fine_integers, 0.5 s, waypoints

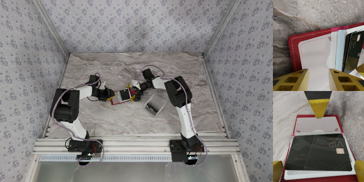R 350 46 30, -20 88 -44, 98 22 0, 90. L 324 164 24, 20 -62 -76, 19 -73 65, 23. Camera -167 -1 955, 50 0 -87, 0 -100 0
35029,4618,3020,-13368,-16636,-8292,8977,32393,16418,2397,24150,3185,1598,2252

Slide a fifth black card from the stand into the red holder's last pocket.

34960,4633,3046,-13347,-16614,-8268,8019,31820,16812,1527,24512,3476,1270,2248
